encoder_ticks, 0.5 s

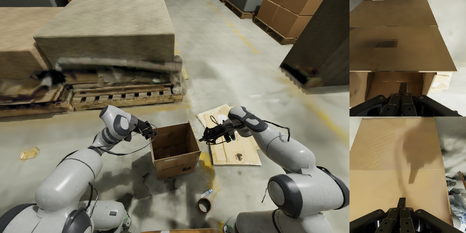R joints -3 0 10 -126 56 103 54, 454 -126 305, -24 78 -58, -96 -29 0, 0. L joints 4 -26 -13 -142 -52 123 -89, 445 180 360, 18 -61 -77, 96 29 0, 0. Camera -51 47 1158, 63 1 -78, 6 -100 3
2017,2050,2159,613,2687,3223,2658,0,2094,1749,1904,433,1460,3443,1033,0

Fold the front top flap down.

2018,2047,2157,614,2689,3219,2659,0,2106,1871,1906,504,1454,3482,1076,0
